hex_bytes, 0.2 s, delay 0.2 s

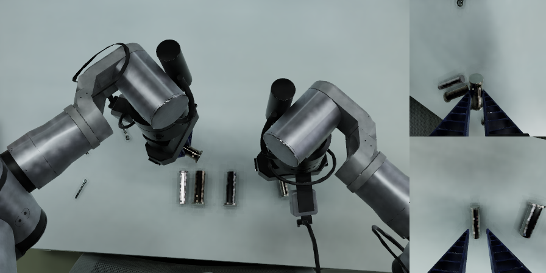R 148 1081 205, 2 99 -16, -99 0 -14, 31. L -39 1057 253, 13 99 -8, 45 1 89, 20. Camera 1122, 0 97 25, 100 0 0

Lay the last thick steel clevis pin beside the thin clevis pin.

8078048057F8804802B3E7AB70A8178A775DC32FFF
